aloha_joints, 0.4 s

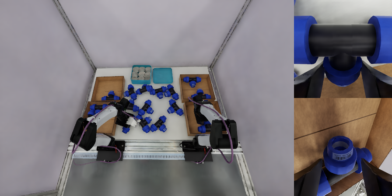R joints 0 78 38 -49 33 -4, 164 -395 48, 3 -53 -85, 7 -84 53, 64. L joints -25 77 40 -53 10 87, 176 225 32, -8 -16 -98, -92 39 1, 55. Camera -159 -4 981, 49 5 -87, 1 -100 -5
[-0.438, 1.349, 0.703, -0.934, 0.167, 1.523, 0.64, 0.003, 1.362, 0.665, -0.854, 0.571, -0.068, 0.75]

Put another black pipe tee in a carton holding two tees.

[-0.386, 1.268, 0.867, -1.192, 0.160, 1.575, 0.17, 0.102, 1.304, 0.854, -1.186, 0.554, 0.061, 0.73]
